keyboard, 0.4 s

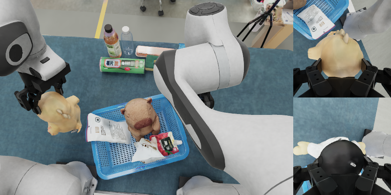R 172 639 201, 17 94 -31, 12 -33 -94, 72. L -292 594 193, -8 93 -37, -51 -36 -78, 73. Camera 906, 0 94 33, 100 0 0

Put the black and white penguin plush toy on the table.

R> d42 f7 w9 x40 L> a42 f4 w22 i2 e5 j3 x39
